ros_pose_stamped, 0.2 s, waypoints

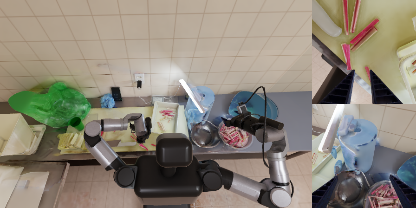R 341 -413 328, 76 31 -58, 38 -92 0, 103. L 278 131 94, 3 -1 -100, 78 -62 3, 32. Camera -128 36 1230, 53 1 -85, -3 -100 -3
right_pose: {position: {x: 0.3406, y: -0.4126, z: 0.3276}, orientation: {x: -0.871, y: -0.174, z: -0.452, w: 0.089}}
right_gripper: {position: 0.1034}
left_pose: {position: {x: 0.2778, y: 0.1309, z: 0.0937}, orientation: {x: 0.901, y: 0.433, z: 0.013, w: 0.013}}
left_gripper: {position: 0.0315}

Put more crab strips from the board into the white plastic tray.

left_pose: {position: {x: 0.2690, y: 0.1373, z: 0.0853}, orientation: {x: 0.895, y: 0.445, z: 0.011, w: 0.007}}
left_gripper: {position: 0.0303}
